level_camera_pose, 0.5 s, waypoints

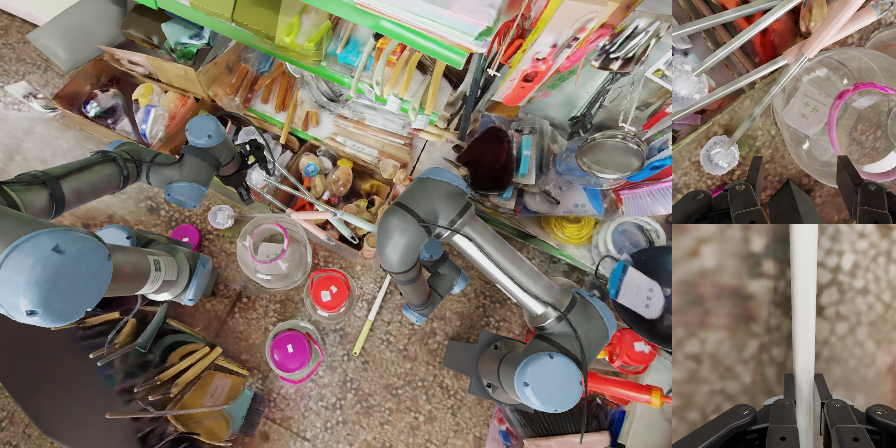R 214 1473 206, -21 98 -4, -90 -18 41, 14. L -248 1071 354, 9 99 -12, 46 -15 -88, 52. Camera 1509, 0 97 24, 100 0 0
R554868302479598496410482541014 L438768338509599488546485412052

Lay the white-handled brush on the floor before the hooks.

R554870301479598495410483541042
